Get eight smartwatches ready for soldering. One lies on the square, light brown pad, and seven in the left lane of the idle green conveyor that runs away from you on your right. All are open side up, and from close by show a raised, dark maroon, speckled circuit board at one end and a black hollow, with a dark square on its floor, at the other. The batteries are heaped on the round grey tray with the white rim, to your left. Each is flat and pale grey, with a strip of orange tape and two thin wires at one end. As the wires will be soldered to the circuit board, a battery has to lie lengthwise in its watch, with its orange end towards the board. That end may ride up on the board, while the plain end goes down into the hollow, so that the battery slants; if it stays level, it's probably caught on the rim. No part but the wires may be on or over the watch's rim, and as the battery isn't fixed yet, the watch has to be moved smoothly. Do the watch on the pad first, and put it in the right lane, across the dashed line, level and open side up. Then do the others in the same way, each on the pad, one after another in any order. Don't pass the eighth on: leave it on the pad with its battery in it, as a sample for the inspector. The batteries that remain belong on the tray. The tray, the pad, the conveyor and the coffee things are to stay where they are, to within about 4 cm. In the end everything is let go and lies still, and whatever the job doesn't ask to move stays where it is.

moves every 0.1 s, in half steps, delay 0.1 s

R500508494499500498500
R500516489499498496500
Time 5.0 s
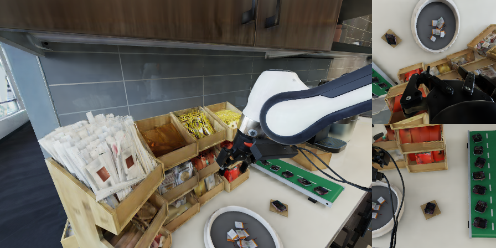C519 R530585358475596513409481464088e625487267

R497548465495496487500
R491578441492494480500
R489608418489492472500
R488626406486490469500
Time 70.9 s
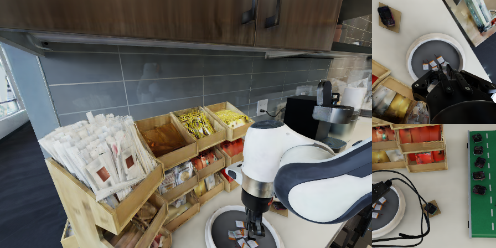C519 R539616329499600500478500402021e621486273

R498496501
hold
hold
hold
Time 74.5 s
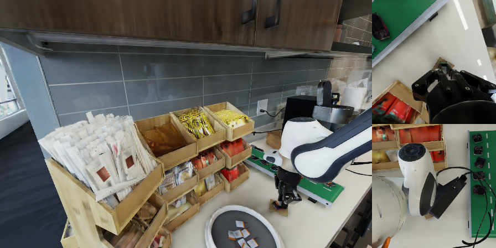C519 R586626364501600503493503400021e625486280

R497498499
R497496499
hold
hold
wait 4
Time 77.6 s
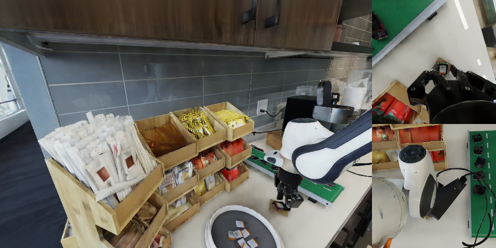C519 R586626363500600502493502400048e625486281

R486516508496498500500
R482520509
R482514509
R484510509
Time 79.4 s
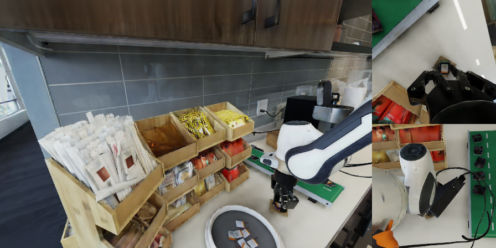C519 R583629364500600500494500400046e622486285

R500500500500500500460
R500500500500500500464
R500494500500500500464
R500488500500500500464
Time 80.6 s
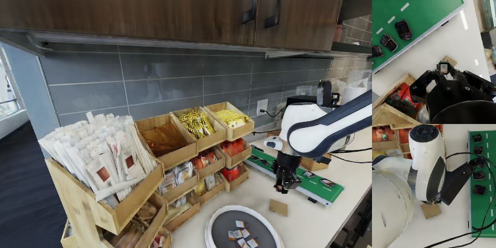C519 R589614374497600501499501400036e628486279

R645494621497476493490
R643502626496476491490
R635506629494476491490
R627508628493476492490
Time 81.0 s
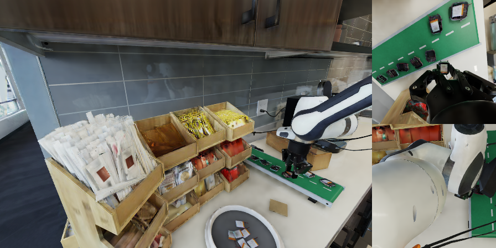C519 R610612391497600503511504401036e626487287

R608508614493480492490
R592508597491482495490
R560514564491488495490
R535518538492492497490
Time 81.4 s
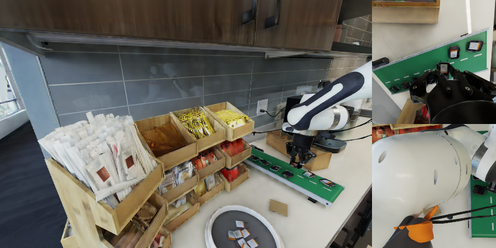C519 R627612408499600503521503402036e621489301

R515530516493496499490
R505538502494498500490
R504534499
R504530500
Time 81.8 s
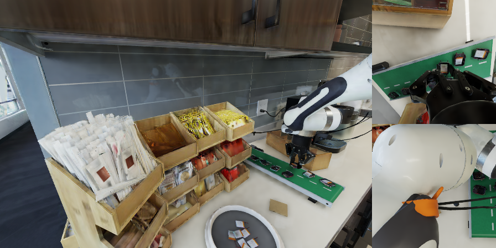C519 R629617411500600501523501403036e617491308

R503520503
R503516503
R503510503
R501506502
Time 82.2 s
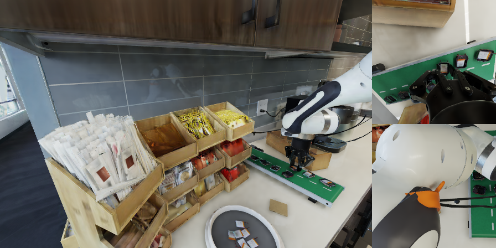C519 R630620411500600500524500403036e616492310

R501504502
hold
hold
hold
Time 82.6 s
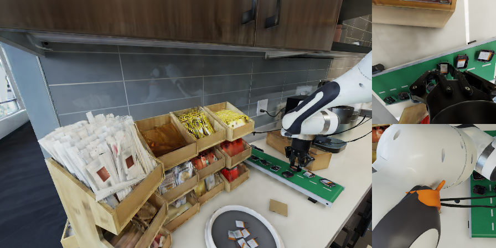C519 R630621411500600500524500403036e616493311

R501502502500502500514
R501502502500500500514
R501488502500500500514
R500474500500500500509
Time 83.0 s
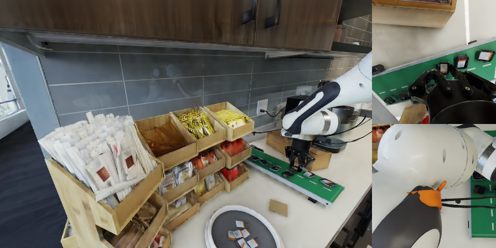C519 R630621411500600500523500403045e616493311

R497456499
R497440493
R473448470
R450460451
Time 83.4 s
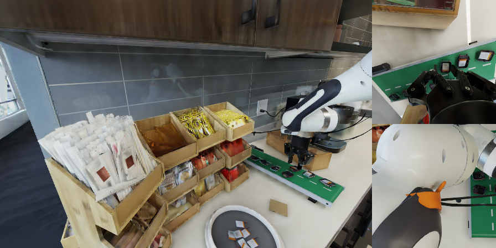C519 R630617413499600502524502403049e617492310

R422474428
R399486409
R414490414
R438490426
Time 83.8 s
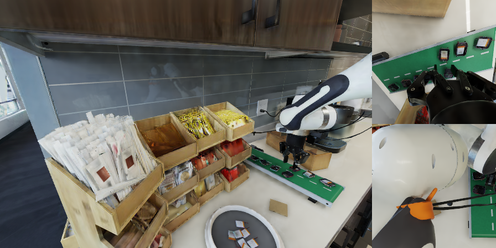C519 R619614408499600501524501403049e618490304

R472490447
R493492462
R501494470
R503494475
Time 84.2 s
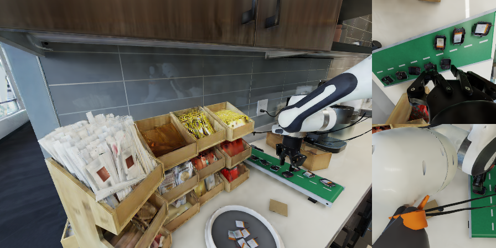C519 R613613404499600500524500403049e619489300

R503496475
R504496477
R500494478
R499494486
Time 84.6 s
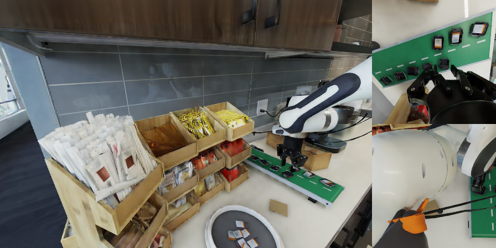C519 R613613402500600500524500403049e620488299

R499496492
hold
hold
R501502504
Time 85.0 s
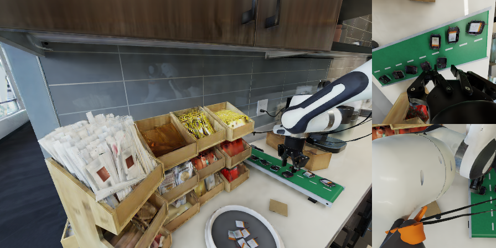C519 R613612400500600500523500403049e621488297

R501502504
R501502504
R501502504
R501502504
R501502504
R501502504
R501502504
R502506506
R505512507499498498500
R503524507
R503536507
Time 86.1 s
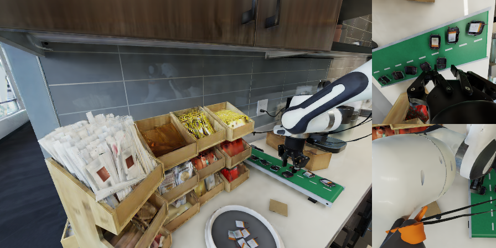C519 R613613400500600500523500403049e621488297

R503536507
R500532504
R499522503
R496512501
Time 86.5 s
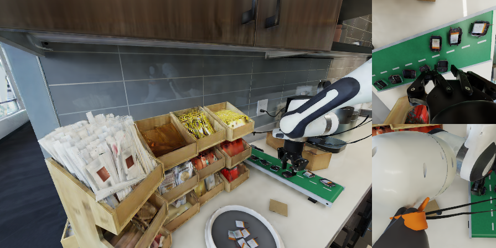C519 R614617401502600500523499403049e619489300

R494506502
R494502502
R494508500
R494514500
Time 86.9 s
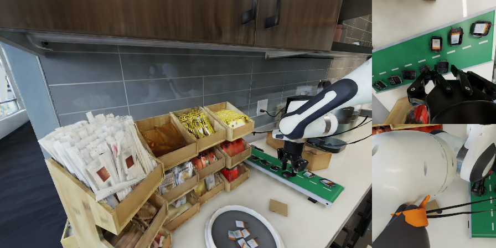C519 R614618401502600500524499403049e619489301

R496520500
R497522499
R497518499
R497512499
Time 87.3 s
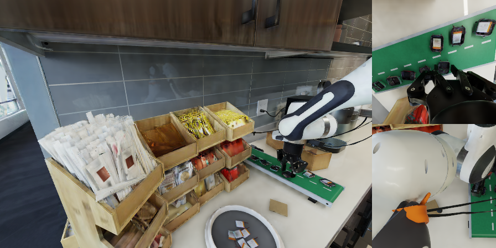C519 R614620401501600500524500403049e618489302

R497506499
R496504500
hold
hold
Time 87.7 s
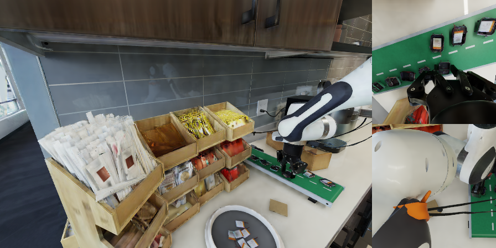C519 R614621401501600500524500403049e617490303

hold
hold
hold
hold
R500500500500500500460
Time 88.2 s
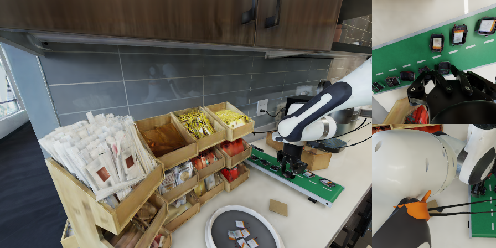C519 R614621401500600500524500403049e617490303

R500500500500500500460
R500500500500500500460
R500500500500500500463
R500488500500500500464
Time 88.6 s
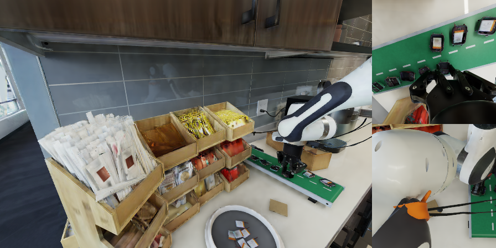C519 R614621401500600500524500403036e617490303

R500478500500500500464
R500456500
R499434498
R487438479500486500490
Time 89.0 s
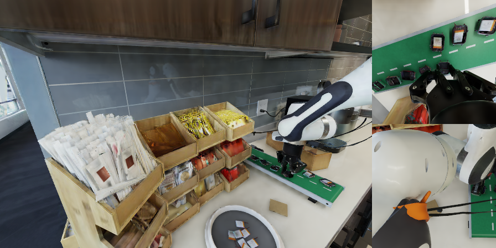C519 R613620401500600500524501403036e618489302

R475448458497472499490
R443464417497442497490
R415478379497416497490
R392484349497398497490
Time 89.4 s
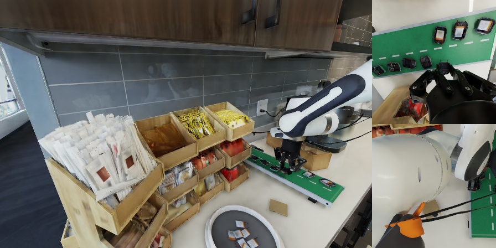C519 R607615397499600501541501409036e621488296

R384484333499388498490
R393486340500392500490
R406488350502398499490
R439512391502426499490
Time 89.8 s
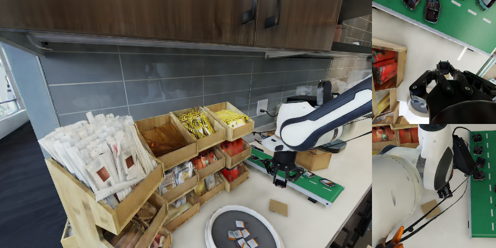C519 R588615376500600499582500443036e625486285

R468536426502450499490
R492558464502472499490
R506572487502486499490
R510560498501494497490
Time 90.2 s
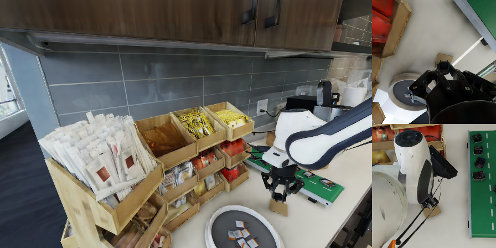C519 R580621364499600500594501467036e628486281

R508548503
R504530505
R502518506
R501508504
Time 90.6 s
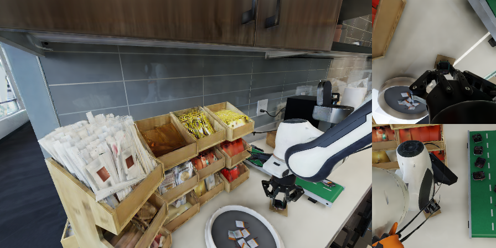C519 R581628364500600500595500468036e624486285

R501504504
R501502504
hold
hold
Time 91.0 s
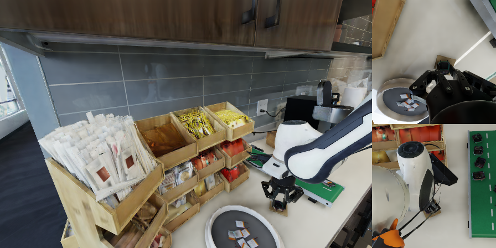C519 R582629364500600500595500468036e623486286

hold
hold
R499498503500498500518
R499498503500498500518
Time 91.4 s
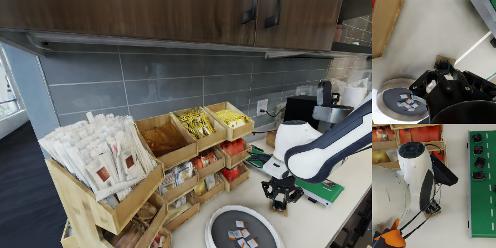C519 R582629364500600500595500468036e623486287

R499486503500500500518
R500474504500500500512
R496442501500502500500
R494410496500504500500
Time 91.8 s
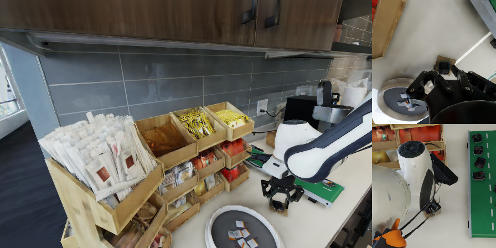C519 R581628365500600500595500469054e624486286

R464412474499526498500
R431424452501546497500
R390450423501572497485
R361474405499590496485
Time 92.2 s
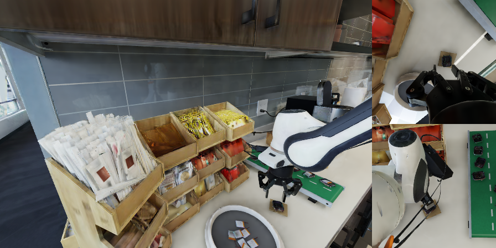C519 R574618363499600501590502456053e627486280

R343488393497604497487
R338494392495610498500
R346496404495608498500
R352500415494602496500
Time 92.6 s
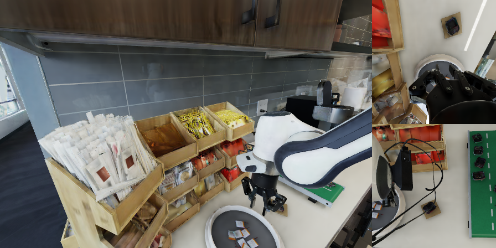C519 R551616347498600502559503419039e624486277

R391502442496578495500
R425504463496554495500
R462504485496534495500
R484502493494520496500
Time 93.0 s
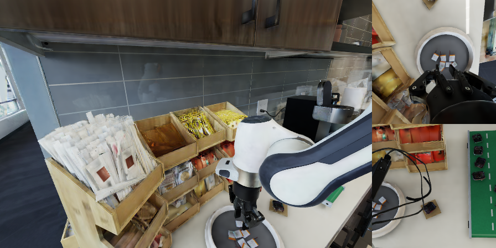C519 R534616338498600502526502404039e617486279

R495500498496512495500
R499498496497508497500
R500498496497508497500
R500498496497506497500
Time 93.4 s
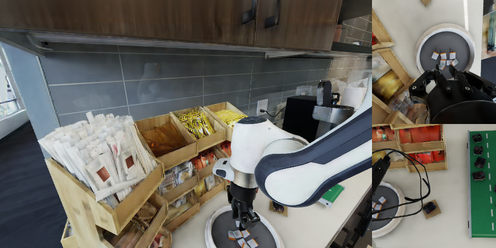C519 R533616338498600501522502402039e615486280

R500498496499504496500
hold
hold
hold
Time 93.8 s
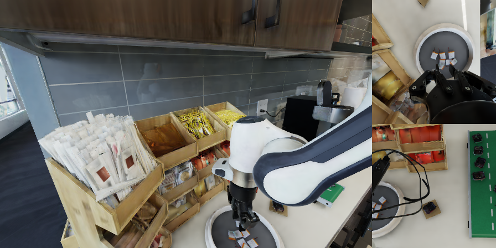C519 R532616337499600500520500402039e615486280

hold
hold
hold
hold
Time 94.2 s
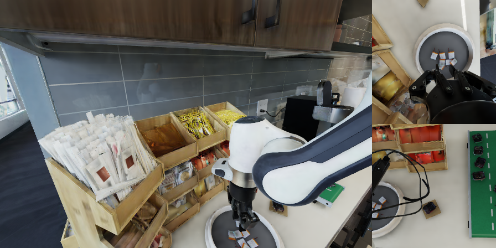C519 R533616337500600500519500402039e615486280

hold
R503506501500500500500
R504512500
R504534500
R503554501
R501556502
R501552502
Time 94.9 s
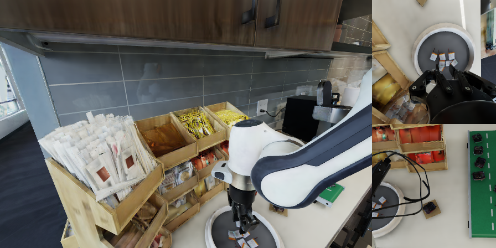C519 R533619337501600499519499402039e613486282

R501536502
R501520504
R501510504
R501504504
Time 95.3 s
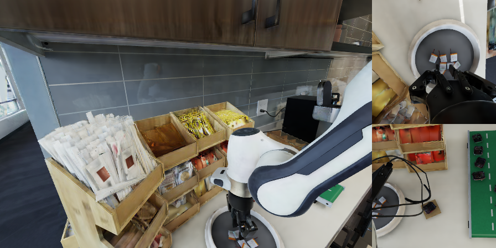C519 R533625337501600498519497402039e609487285

R501506504505500502500
R501510504
R505514502
R505518502
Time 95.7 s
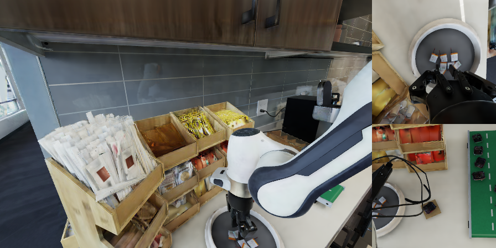C519 R532625337501600498519498402039e609487286

R505516502
R505512502
R505508502
R505506502
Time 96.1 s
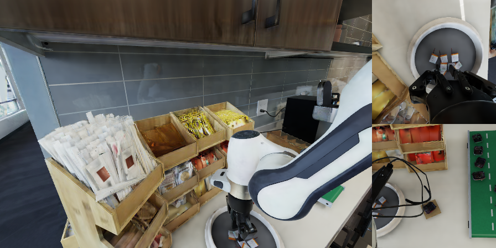C519 R532626337501600498519498402039e608487286

R505504502
R504502500
R503500501501500502461
R500498500501500502461
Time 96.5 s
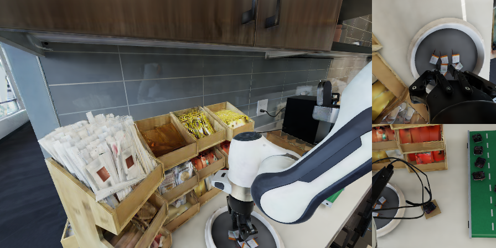C519 R533627337500600500519500402038e608487286

R502498499500500500463
R504500499500500500474
R504492499500500500479
R504484499500500500479
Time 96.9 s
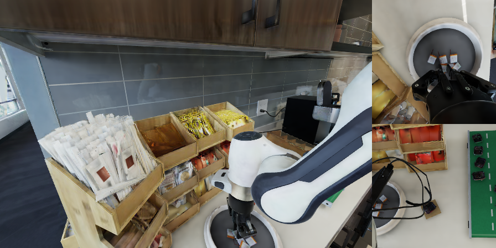C519 R533627337500600500519500402021e609487286

R504456499500500500479
R504430499
R503426497
R503430497
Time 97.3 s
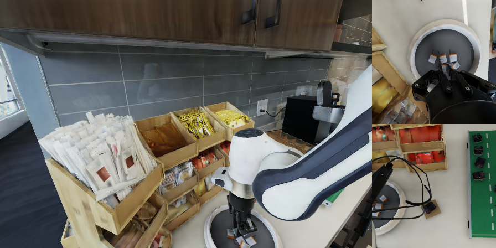C519 R533623338500600501519501402021e610487284

R500448496
R500468494
R497480493
R497486493495500498490
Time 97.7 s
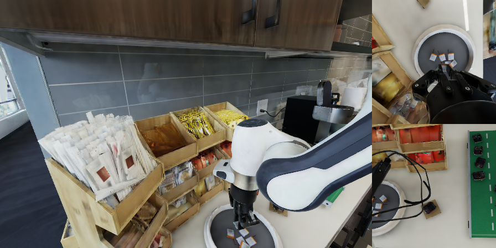C519 R533617338499600503519503402021e615486280

R497488493495500498490
R497488493495500498490
R495486493
R494488496
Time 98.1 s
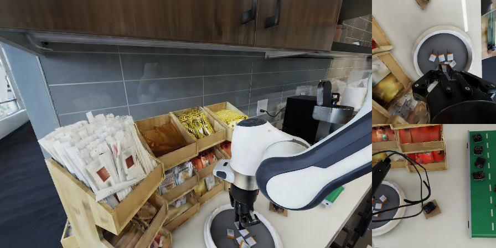C519 R534617338500600502519502402021e615486280

R494492496
R497496497
hold
hold
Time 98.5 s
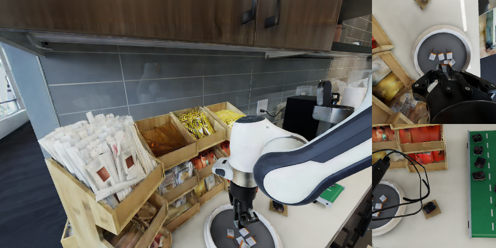C519 R533616338500600501518500402021e615486280

hold
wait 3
R508502503500508500490
R514502507500518500490
R544502523500552500490
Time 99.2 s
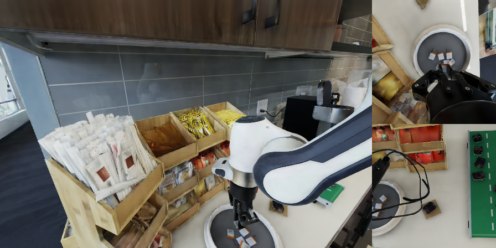C519 R533616337500600500518500402021e615486280

R572502536500586500490
R604502551500616500490
R622500557502634499490
R631498558502644499490
